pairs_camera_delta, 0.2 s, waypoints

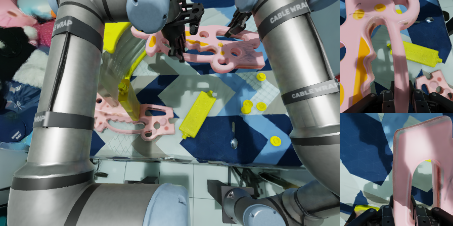R 240 -333 577, -26 22 94, -28 92 -29, 30. L 49 -218 548, 32 36 88, -25 92 -29, 27. Camera 810, -3 -30 -95

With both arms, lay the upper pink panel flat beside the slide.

R: position x=+15 y=-4 z=+19 rotation rx=+0.0 ry=+0.1 rz=+0.4 grip=-30 | L: position x=+15 y=-4 z=+21 rotation rx=+0.0 ry=+0.1 rz=+0.3 grip=-27
